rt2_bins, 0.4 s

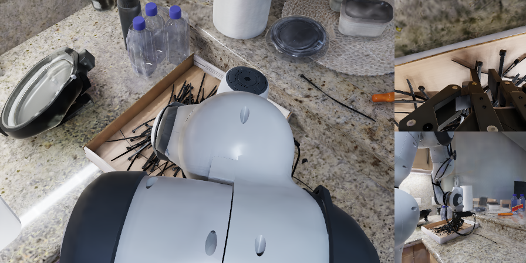R 531 206 28, 3 13 -99, -92 40 2, 18. Camera 98 12 861, 49 28 -82, 50 -86 0

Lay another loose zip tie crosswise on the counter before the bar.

0 128 128 128 127 128 128 205
